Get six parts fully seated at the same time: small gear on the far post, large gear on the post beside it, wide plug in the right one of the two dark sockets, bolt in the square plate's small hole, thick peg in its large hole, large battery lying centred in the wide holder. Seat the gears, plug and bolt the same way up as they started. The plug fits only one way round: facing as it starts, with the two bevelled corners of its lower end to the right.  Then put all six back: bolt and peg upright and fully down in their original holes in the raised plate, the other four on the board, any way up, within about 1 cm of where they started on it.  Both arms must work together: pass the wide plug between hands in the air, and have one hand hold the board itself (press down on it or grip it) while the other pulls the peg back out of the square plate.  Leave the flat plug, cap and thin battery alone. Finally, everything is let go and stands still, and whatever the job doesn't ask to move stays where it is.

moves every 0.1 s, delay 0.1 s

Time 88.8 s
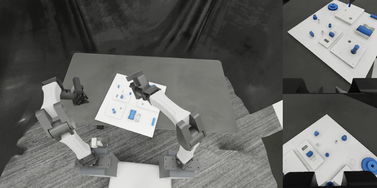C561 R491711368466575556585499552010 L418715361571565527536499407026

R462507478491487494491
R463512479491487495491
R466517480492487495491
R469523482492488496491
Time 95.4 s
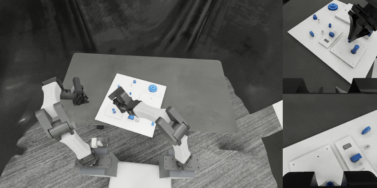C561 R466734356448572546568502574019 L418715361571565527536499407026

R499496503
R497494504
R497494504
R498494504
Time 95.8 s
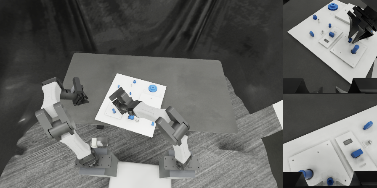C561 R467735355449574544568502574026 L418715361571565527536499407026

R498494505
R500486502
R502477500503501502500
R507464501503501502500
R511452504504501503500
R518448513504501502500
R526448522503502502500
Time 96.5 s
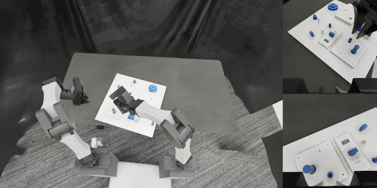C561 R469727354449573545568502573026 L418715361571565527536499407026

R533462529503505501526
R538477529503508500526
R538490526503509500515
R525495517502505500500
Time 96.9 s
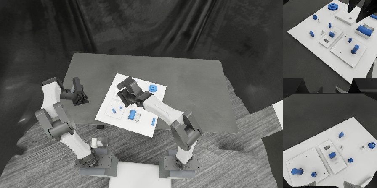C561 R480716363452571551574503567054 L418715361571565527536499407026

R525496518503506500500
R528496520504507500500
R535496525505510501500
R529496522505508501500
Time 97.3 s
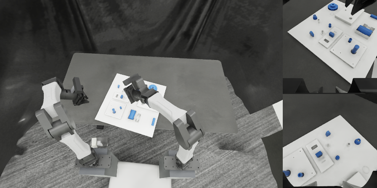C561 R488716368456572554579503561052 L418715361571565527536499407026

R528494525506509501500
R527492528507509502500
R532491533508511502500
R526492528507509502500
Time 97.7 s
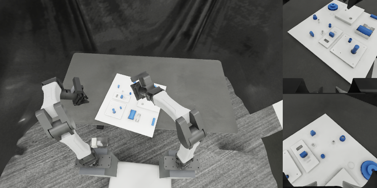C561 R498717374462571558585503553052 L418715361571565527536499407026

R528496528507510501500
R528501529507510501500
R531504531507511501500
R532516531506512501500
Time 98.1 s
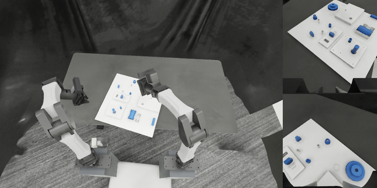C561 R507715381467569564590502544052 L418715361571565527536499407026

R529525528505511501500
R522532523504509500500
R517531520503507500500
R513523519504506500500
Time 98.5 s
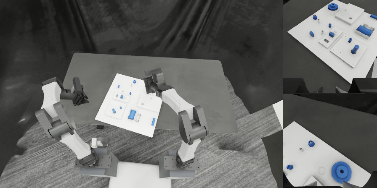C561 R515722387473568569594502535052 L418715361571565527536499407026

R511515520505505500500
R510512518505504500500
R509512516504504500500
R509513513504503500500
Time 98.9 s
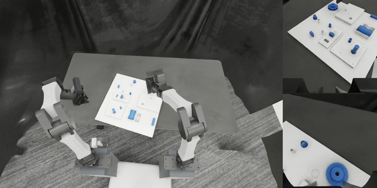C561 R518725390475566570595502532052 L418715361571565527536499407026

R509515512503503499500
R508515511502502499500
R508515512
R507512511
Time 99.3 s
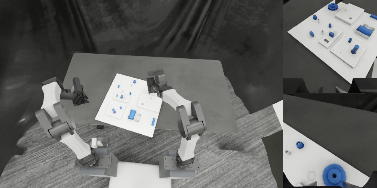C561 R519728391476566571595502530052 L418715361571565527536499407026

R505508510503501499500
R504506509503501499500
R503505509503501499500
R503506508
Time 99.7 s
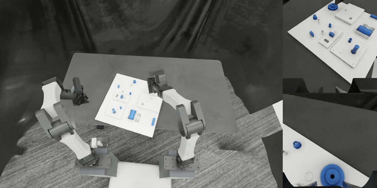C561 R520729392476566571596502530052 L418715361571565527536499407026

R503506508
R503505506
R503503504
R503500503
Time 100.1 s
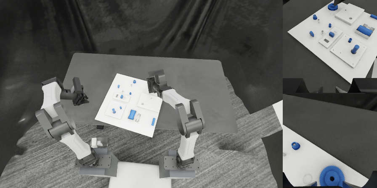C561 R520730393477565572596502529052 L418715361571565527536499407026

R502500501
hold
R500502499
R500502498
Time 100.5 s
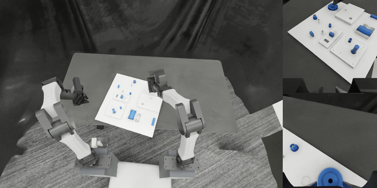C561 R521730394477564573596501529052 L418715361571565527536499407026

R500502498
R500502498
R500502498
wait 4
R499503503
R499506505
R499506506
R498503509
R498498511
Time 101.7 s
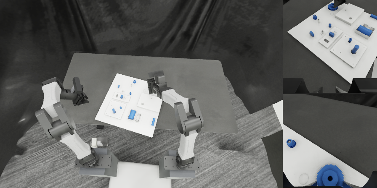C561 R521734393478567571596501529052 L418715361571565527536499407026

R497495513504500501500
R497497513503500501500
R497499512503500501500
R498499509
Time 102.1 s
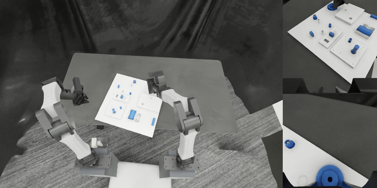C561 R521735395478566572596500529052 L418715361571565527536499407026

R499499507
R499499505
R499499504
R499499504
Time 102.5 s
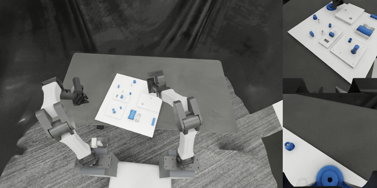C561 R520735396478565573596500529052 L418715361571565527536499407026

R499499504
R499499504
R499499503
hold
hold
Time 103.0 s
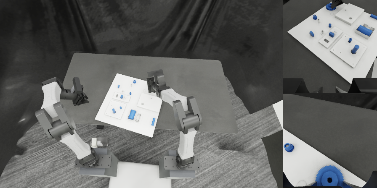C561 R520735397478565573596500529052 L418715361571565527536499407026

hold
hold
R500499500500500500460
R500499500500500500460
R501499500500500500460
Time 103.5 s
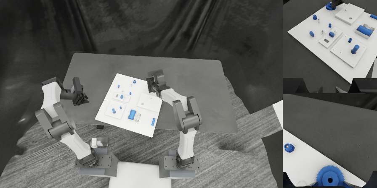C561 R520735397477564573596501529040 L418715361571565527536499407026

R501502498499500500471
R501502497499500500472
R501502498499500500472
R501502498
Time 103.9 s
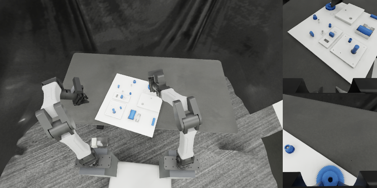C561 R520735398477564573596501529029 L418715361571565527536499407026

R499494498
R498486498
R487473499
R476459500
R465454504
R456453506504501501490
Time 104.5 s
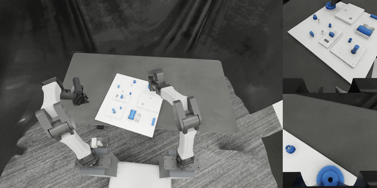C561 R518731398479567571596500528029 L418715361571565527536499407026

R462463504503502501490
R464477503502504501490
R464490504500506501490
R463498506499507500490
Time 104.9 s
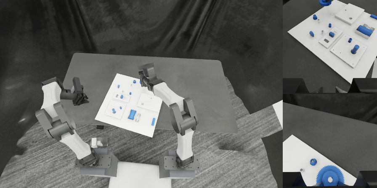C561 R504720399477564573596500530029 L418715361571565527536499407026

R461501507499508500490
R458498505500507501490
R462494505501507501490
R469495505501507501490
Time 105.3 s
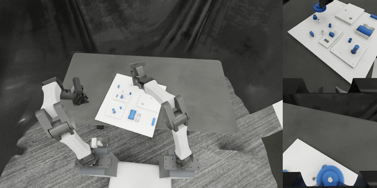C561 R492722401481566573597500525029 L418715361571565527536499407026

R476497505501506501490
R485499503501505501490
R490504501501504501490
R493506500501503501490
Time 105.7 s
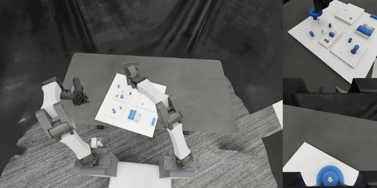C561 R484723402484566573598500522029 L418715361571565527536499407026

R492503501502502501490
R493504502503501501490
R492503502503501502490
R491505501503501502490
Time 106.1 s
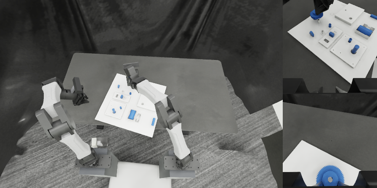C561 R485726402486567573598499520029 L418715361571565527536499407026

R491504501503501502490
R491506501503500502490
R490506501503500502490
R490506501503500502490
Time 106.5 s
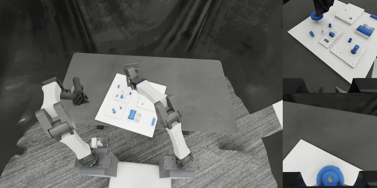C561 R485727402486567573598499519029 L418715361571565527536499407026

R490504501503500502490
R490501501503500502490
R491499501504500502490
R491498502504500502490
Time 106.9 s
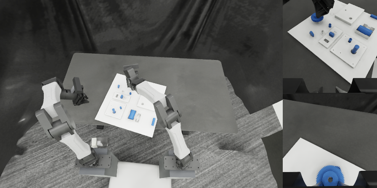C561 R484729402486567573598499519029 L418715361571565527536499407026

R491498501503500502490
R492498501503500502490
R493498501503500502490
R495498501
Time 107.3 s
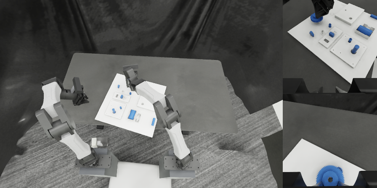C561 R483729402485566574598500519029 L418715361571565527536499407026

R498498501
R500497501
R501498501
hold
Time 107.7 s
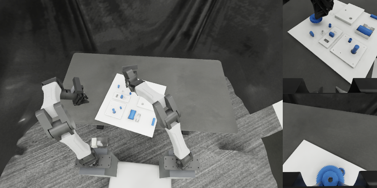C561 R482729402485564575598501519029 L418715361571565527536499407026

R501498500
hold
R501498500
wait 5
R502490499
R504482498
R510475493498499499490
R515468488496498499490
R517468484492494498490
R517472484488491497490
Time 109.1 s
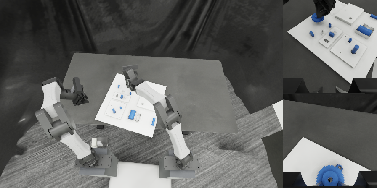C561 R484727400486567573598500520029 L418715361571565527536499407026

R518482483483488495490
R517491480480486494490
R516508475477484492490
R517527471474483491490
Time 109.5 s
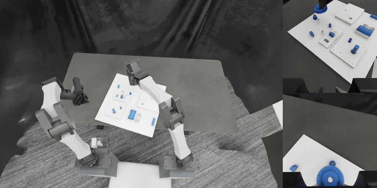C561 R489718398482575564596499527029 L418715361571565527536499407026

R513535473477486492490
R513539473477488492490
R511532477481490494490
R508521484485491496490
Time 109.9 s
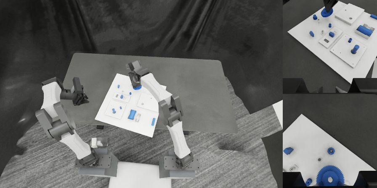C561 R493726392483587547593498538029 L418715361571565527536499407026

R507516489489492498490
R506513493492494498490
R505512495494495499490
R504512497495496499490
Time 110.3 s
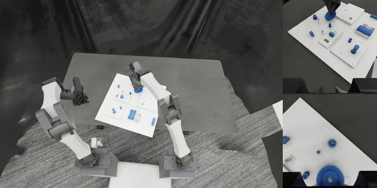C561 R495730389484591538590499543029 L418715361571565527536499407026

R503512499496497500490
R503511499496498500490
R504513500497498500490
R504515500497498500490
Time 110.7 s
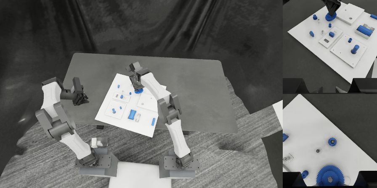C561 R495731389483592537590499544029 L418715361571565527536499407026

R504516500497498500490
R504516500497499500490
R504515499497499500490
R504515499497499499490
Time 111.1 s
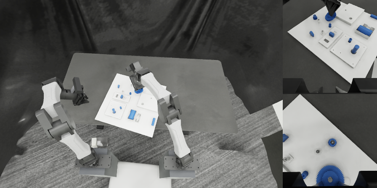C561 R495731390483591537590499544029 L418715361571565527536499407026

R504515498496499499490
R504515498496499499490
R504515498496499499490
R504514498497499499490
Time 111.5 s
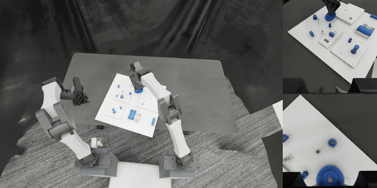C561 R496731390482591537589500545029 L418715361571565527536499407026

R503514498497499499490
R502514497497500498490
R502514497497500498490
R502514497497500498490
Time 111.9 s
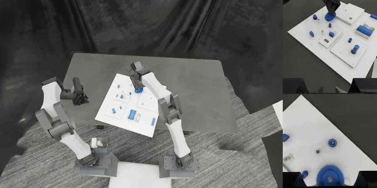C561 R496731390480591536589501546029 L418715361571565527536499407026

R502514497497500498490
R502514497497500498490
R502514497497500498490
R502514497497500498490
R502514497497500498490
R501509498498500499490
R500505498
R499501499499500500490
R499498499
R499498499500500500519
R499499499500500500519
R499499499500500500518
R498496500
R497490502
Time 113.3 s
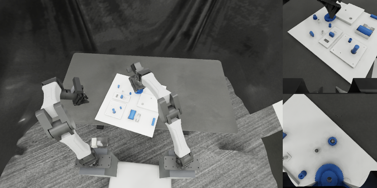C561 R496734389481592534589501546048 L418715361571565527536499407026

R498490502
R497490502
R498482501
R498474501
R498468501
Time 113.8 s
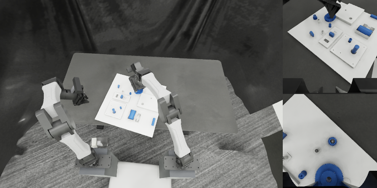C561 R496733389481592534589501546047 L418715361571565527536499407026

R498466501
R499476498
R501487495
R502496493
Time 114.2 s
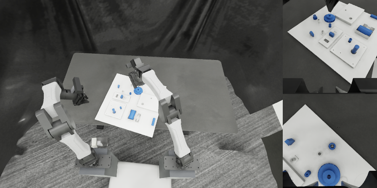C561 R495724391479590538589501546047 L418715361571565527536499407026

R501497494
R500496496
R500496497
R500496498
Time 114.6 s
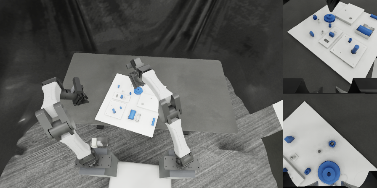C561 R496725390480591536589501546047 L418715361571565527536499407026

R499495500
R498495501
R498496501
R499498501
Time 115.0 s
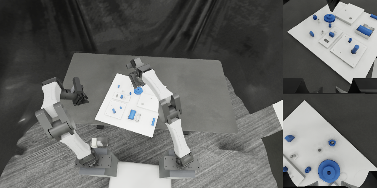C561 R496724390481591535589501546047 L418715361571565527536499407026

hold
hold
R499501499503500501505
R499502499506500502505
R498503498512500505500
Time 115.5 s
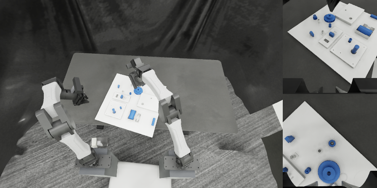C561 R496726389481592535589501546050 L418715361571565527536499407026

R496494502519500510500
R491483509527499514500
R485477517534499517500
R482475522535499517500
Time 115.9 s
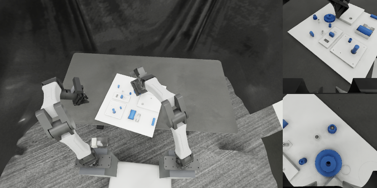C561 R500733382478589540589501546052 L418715361571565527536499407026

R481477522533499516500
R484479524527500514500
R489480524522500511500
R492478521517501509500
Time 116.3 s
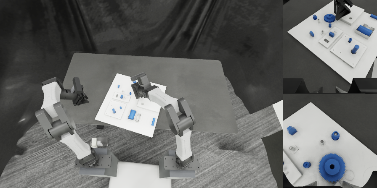C561 R497735384468575558588501547052 L418715361571565527536499407026

R495479517513501506500
R498482514510501505500
R501486512507501504500
R502489508506500503500
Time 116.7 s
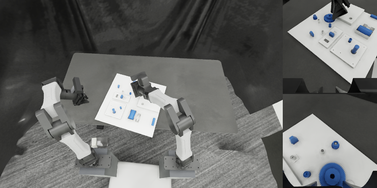C561 R495733388464568564588501548052 L418715361571565527536499407026

R503491505504500502500
R503493503503501501500
R503493502503501501500
R502493502503500501500
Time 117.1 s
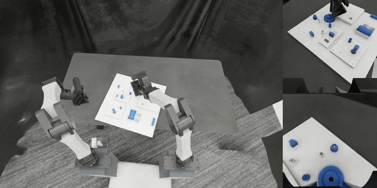C561 R495732389464566566588501547052 L418715361571565527536499407026

R502493502
R502493502
R502492502
R501492502
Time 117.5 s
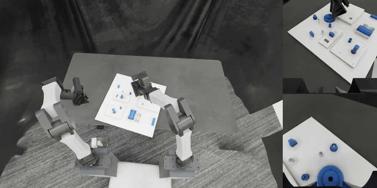C561 R495733389464566566588501547052 L418715361571565527536499407026

R500493502
R499496501
hold
R500502499
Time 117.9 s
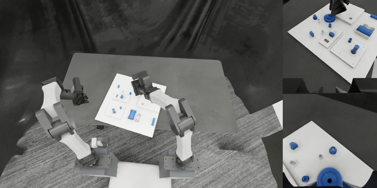C561 R495730390463564568588501547052 L418715361571565527536499407026

R500502499
R500502499
R500502499
R500502499
R500502499
R500502499
R500502499
R500502499
R498505501
R496508503
R494509504
R493511505
R493511506
R493513506
R493513507
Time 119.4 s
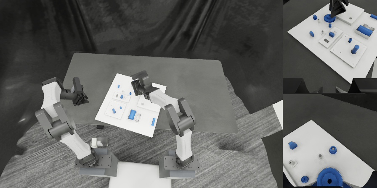C561 R495731390464565567588501547052 L418715361571565527536499407026

R494512507
R494509508
R494506507
R494504507
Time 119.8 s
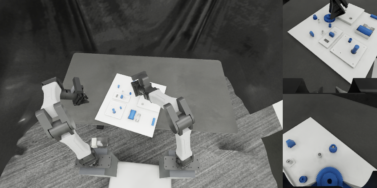C561 R495734390464566567588501547052 L418715361571565527536499407026

R494504507
R494504507
R495504506
R496504505
